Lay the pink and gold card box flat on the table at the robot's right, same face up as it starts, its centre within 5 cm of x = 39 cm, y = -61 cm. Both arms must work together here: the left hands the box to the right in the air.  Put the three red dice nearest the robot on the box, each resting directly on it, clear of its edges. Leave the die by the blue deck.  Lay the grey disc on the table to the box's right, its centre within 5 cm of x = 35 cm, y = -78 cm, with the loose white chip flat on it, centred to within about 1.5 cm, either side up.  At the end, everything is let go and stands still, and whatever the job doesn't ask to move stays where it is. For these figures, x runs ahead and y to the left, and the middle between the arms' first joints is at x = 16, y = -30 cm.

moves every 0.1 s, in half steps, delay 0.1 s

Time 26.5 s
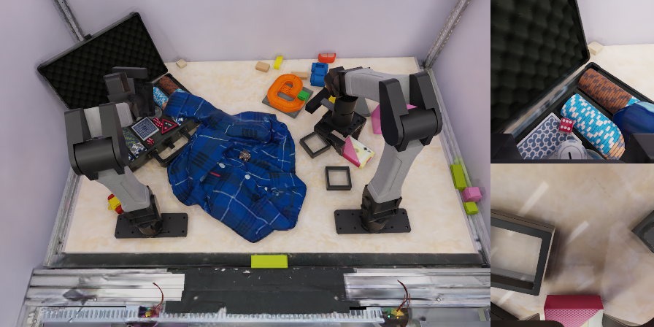C561 R573733398504600495569501572074 L418726435509560579599499489035

R498422507506502500500 L514478483
R499436504506502500500 L508482485
R499448503507502502500 L509486482
R497458505507502502500 L511490480
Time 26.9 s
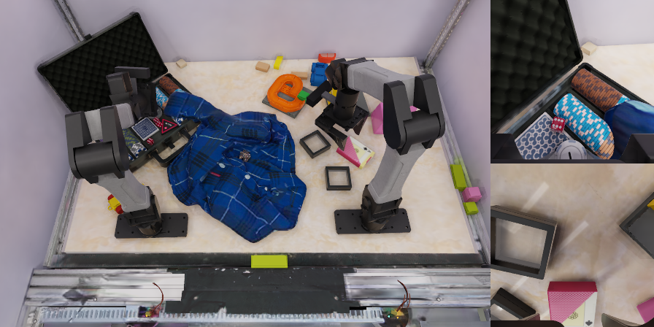C561 R573727398504600494569502572074 L420725434510560580599499489035

R496460508507500502500 L514492477
R497462509509500501500 L511488482
R495462512509502503500 L505490490
R495468512509502503500 L502496493
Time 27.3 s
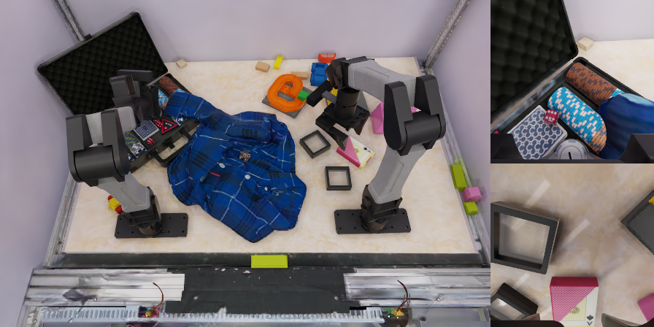C561 R573725398503600495569501572074 L422726432510561579599499489035

R498480507 L500498494
R500494500 L500498494
R501502496 L500498494
L500498492
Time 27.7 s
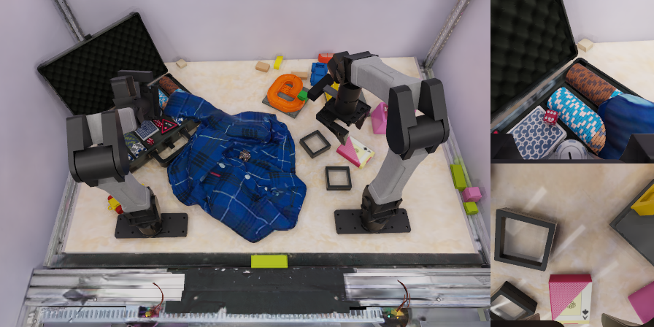C561 R573722399503600498569500572074 L422726432510560580599499489035

L500498492
L500498492
L500498494
L501498496
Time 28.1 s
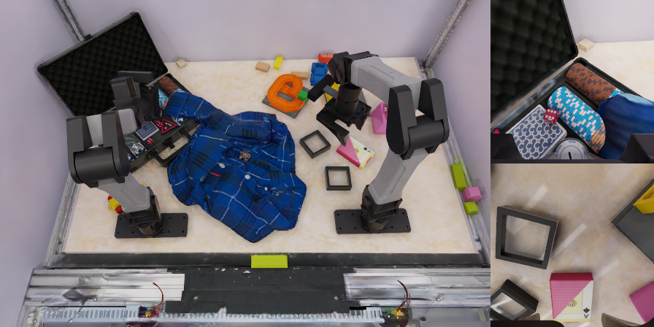C561 R573722398503600497569500572074 L422726431509559580599499489035

hold
hold
hold
hold
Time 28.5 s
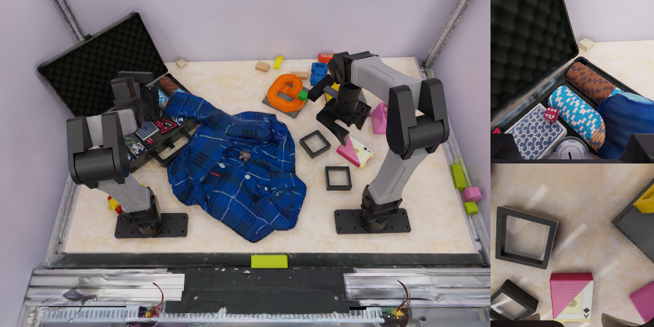C561 R573722398503600497569500572074 L422726431509560580599499490035

hold
hold
hold
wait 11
L499498503501500502522
